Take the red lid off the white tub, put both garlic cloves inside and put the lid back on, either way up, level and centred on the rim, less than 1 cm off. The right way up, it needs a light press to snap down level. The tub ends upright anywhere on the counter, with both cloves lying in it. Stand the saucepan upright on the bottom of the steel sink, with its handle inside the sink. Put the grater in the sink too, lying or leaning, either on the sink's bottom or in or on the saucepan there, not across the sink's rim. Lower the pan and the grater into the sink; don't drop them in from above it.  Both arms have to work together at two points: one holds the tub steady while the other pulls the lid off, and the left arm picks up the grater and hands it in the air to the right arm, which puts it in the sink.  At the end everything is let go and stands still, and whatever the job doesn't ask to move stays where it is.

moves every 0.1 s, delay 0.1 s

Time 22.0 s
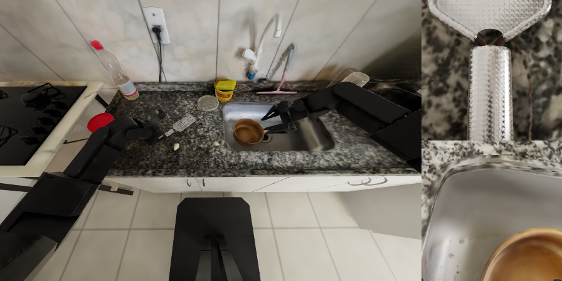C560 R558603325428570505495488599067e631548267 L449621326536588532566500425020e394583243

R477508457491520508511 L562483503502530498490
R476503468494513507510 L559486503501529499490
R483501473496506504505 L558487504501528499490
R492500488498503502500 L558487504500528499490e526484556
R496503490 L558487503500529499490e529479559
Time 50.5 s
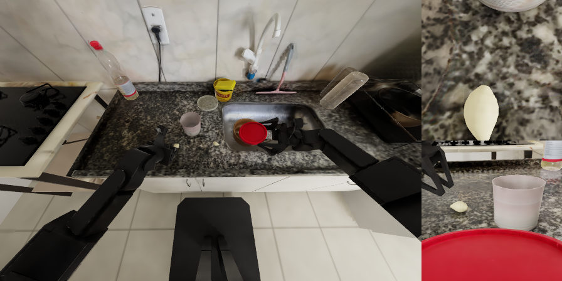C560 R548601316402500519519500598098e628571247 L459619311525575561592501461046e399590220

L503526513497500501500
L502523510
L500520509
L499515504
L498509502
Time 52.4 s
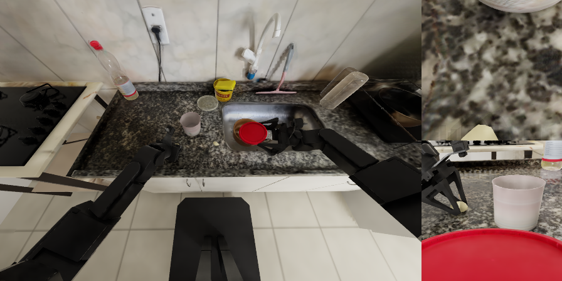C560 R548601316402500519519500598098e628571247 L461629316525577559592500460040e403593225

L500500500500500500492
L500500500500500500492
L500500500500500500492
L500500500500500500492
L500500500500500500492
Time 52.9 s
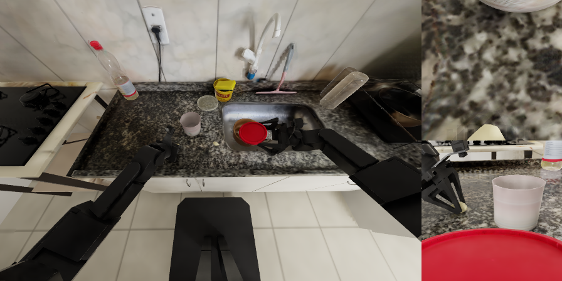C560 R548601316402500519519500598098e628571247 L461629316525577559592500460024e403593225

L500500500500500500492
L500500500500500500492
L500499500500500500493
L500499500500500500495
L500499500500500500495
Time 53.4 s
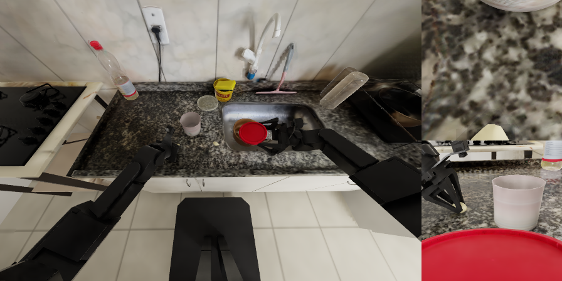C560 R548601316402500519519500598098e628571247 L461629316525577559592500461016e403593225

L500493499500501500506
L499486498
L500471500501504501500
L502457503502508503500
L502447512503516506500
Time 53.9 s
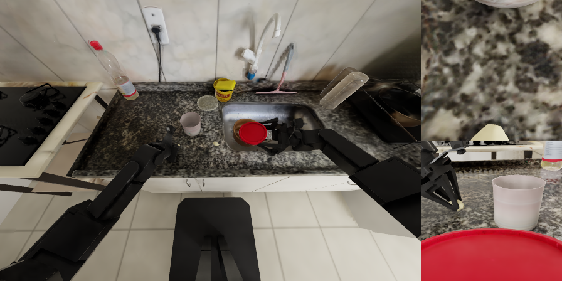C560 R548601316402500519519500598098e628571247 L462626315525579556590501457016e402592228

L506446515502522509500
L506446521502527513500
L510447521500532513500
L507455525501531515500
L503466527501529516500
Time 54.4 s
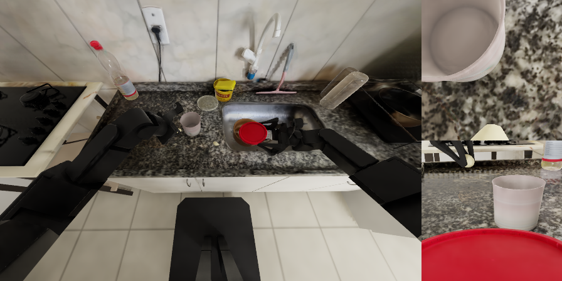C560 R548601315402500519519500598098e628571247 L468601322534585541558516420016e394578252

L504485524497529516500e497451559
L503494527498529516500e502449557
L499506526497529517500
L501513525496527516500
L509515521495524513500
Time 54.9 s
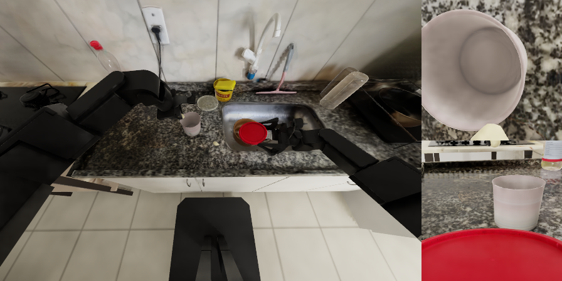C560 R548601315402500519519500598097e628571247 L471595333525594523497524403016e396558280

L509512519496522511500e526467540
L503506516498514508500e516468529
L495503514500507508500
L499503504499503503500
L500504500
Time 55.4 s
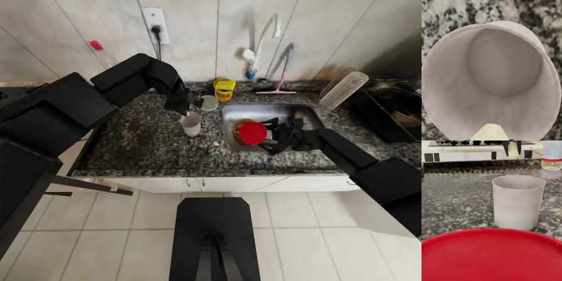C560 R548601315402500519519500598097e628571247 L475599340516598513465517408016e406547294

hold
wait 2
L499507501
L501513502
L504522500
L506527500
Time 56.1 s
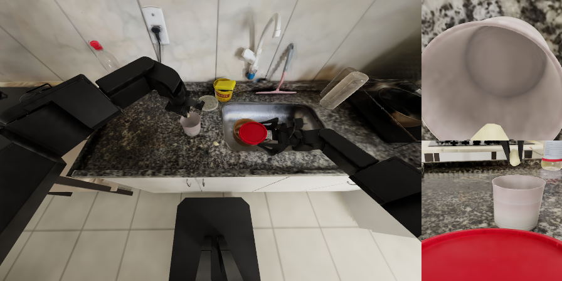C560 R548601315402500519519500598097e628571247 L475603341514598513464517408016e407549295

L506527500498499498500
L506526501
L505525501e508510500
L505525501e508508501
L503522501
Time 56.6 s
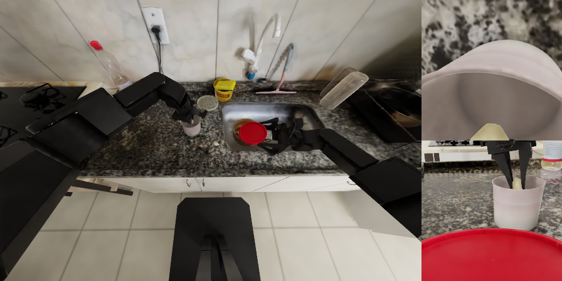C560 R548601315402500519519500598097e628571247 L477615343515598513465518408016e411556294

L505520499
L503512498
L501505498
hold
hold
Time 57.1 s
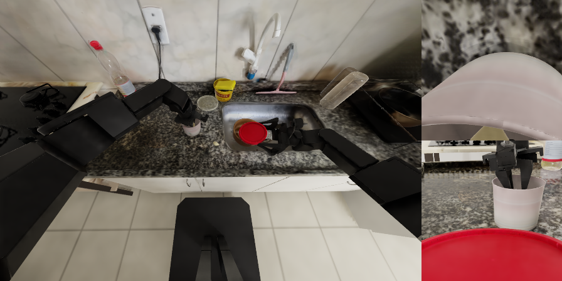C560 R548601315402500519519500598097e628571247 L478621343515598512464517408016e414558294

L501501499499500500514
L501500499499500500509
hold
hold
hold
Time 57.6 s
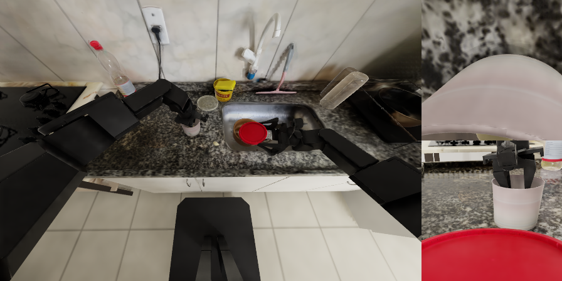C560 R548601315402500519519500598097e628571247 L478621343515598512465517408026e414558294

hold
L500494501
L499487503
L496476503
L493466503
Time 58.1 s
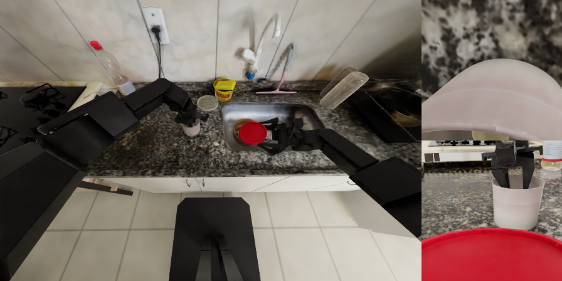C560 R548601315402500519519500598097e628571247 L479619342516598509465514407026e414557295

L494463500502503500500
L496463496501506500500
L508466491498513499509
L517469488495519498509
L527481485492525497517
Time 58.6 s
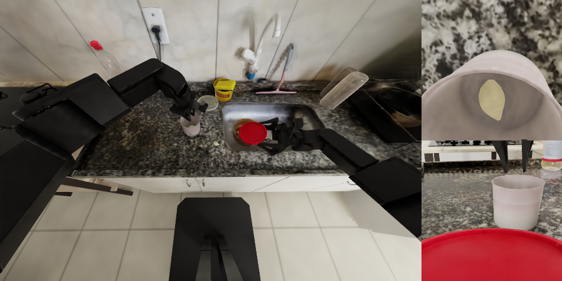C560 R548601315402500519519500598097e628571247 L480603339518598503454511412031e413548299

L538492484490529496512e539483524
L540510485490529496507e545475527
L535519484490529497500
L534523480489529497500e553457524
L536531475491532498500e563462522
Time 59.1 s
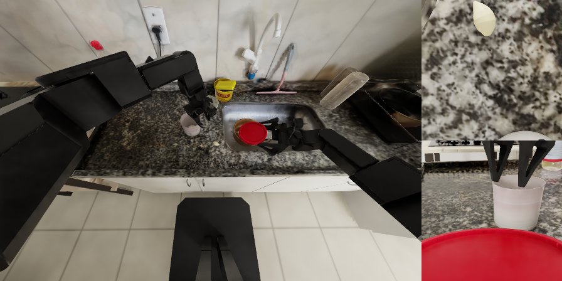C560 R548601316402500519519500598097e628571247 L497606331524594475419504441045e430538309

L516526483496523503500
L504518493497510503500
L496509503500502502500
L496504504
L500499502
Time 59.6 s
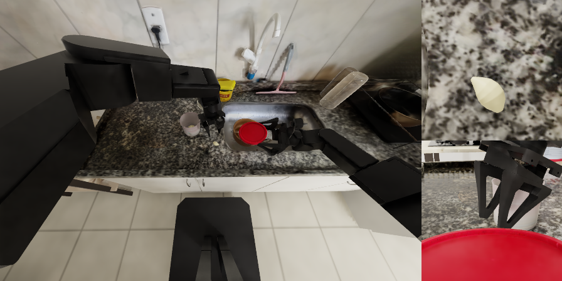C560 R548601315402500519519500598097e628571247 L505615324514591462406500465045e447529314

L500498502
L500499502
hold
hold
L500499502
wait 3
L500501499501497501500
L500504497502493501500
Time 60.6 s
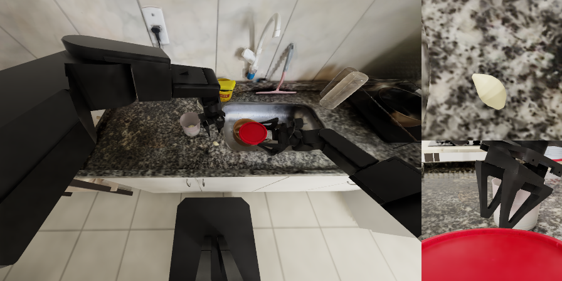C560 R548601315402500519519500598097e628571247 L505615326514592464406500465045e446531313

L503510489502484501500
L499517485503477503500
L501520483502476500500e470555479
L504520485503477499500e477530485
L490520499506486505500
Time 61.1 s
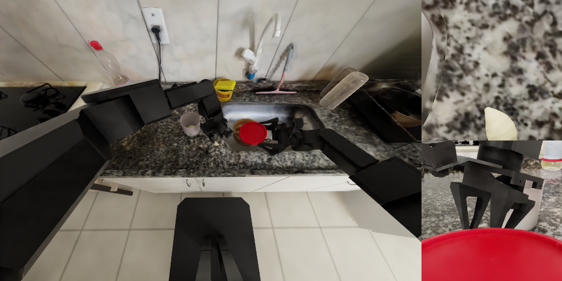C560 R548601315402500519519500598097e628571247 L509622321520596478423501436045e438550307

L494519490499492501500
L499520489499497501500
L502516488e503501500
L500508495e503496502
L496503497
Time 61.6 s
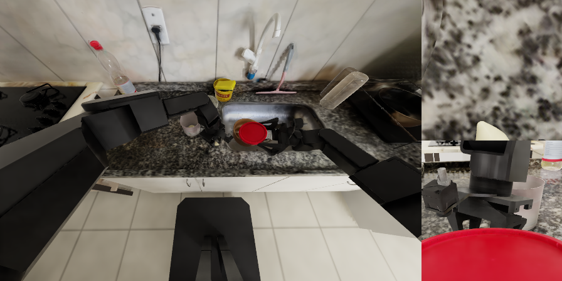C560 R548601315402500519519500598097e628571247 L508630319520596483432501427045e436554305

hold
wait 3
L499499499500501500495
L499499500500501500495
L500499500500500500492
L500499500500500500492
